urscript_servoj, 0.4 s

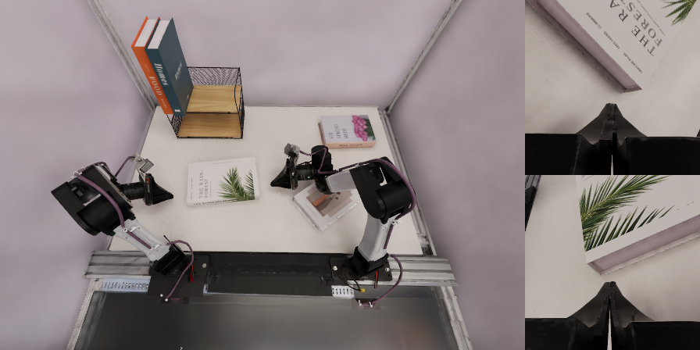R joints 23 110 44 43 -66 3, 291 -12 67, -1 99 -17, 92 -6 -39, 0. L joints 46 104 59 -71 58 86, 233 369 67, 43 -79 -45, -61 -62 50, 0. Camera -122 16 845, 50 2 -87, 2 -100 -1
servoj([0.4086, 1.9246, 0.7672, 0.7573, -1.1525, 0.0558]) # right
rq_move(255) # right
servoj([0.8094, 1.8142, 1.0382, -1.2459, 1.0082, 1.5075]) # left
rq_move(255) # left

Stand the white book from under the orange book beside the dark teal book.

servoj([0.4142, 1.9283, 0.7692, 0.7611, -1.1569, 0.0633]) # right
servoj([0.8083, 1.8295, 1.0445, -1.3046, 1.0037, 1.5250]) # left
